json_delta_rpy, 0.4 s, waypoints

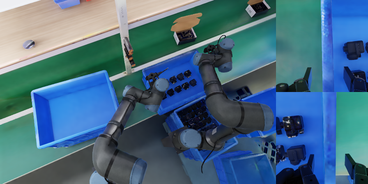R 409 -691 159, 0 0 -100, 0 -100 0, 53. L 411 -228 163, 27 0 -96, 1 -100 1, 53. Camera 91 20 1270, 29 -12 -95, -39 -92 0

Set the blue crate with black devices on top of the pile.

{"right": {"position": {"x": 0.0, "y": 1.0, "z": -11.8}, "rotation": {"roll": 0.0, "pitch": 0.1, "yaw": 0.1}, "grip": 0.61}, "left": {"position": {"x": -0.4, "y": 0.3, "z": -13.1}, "rotation": {"roll": 0.0, "pitch": 0.2, "yaw": 0.0}}}
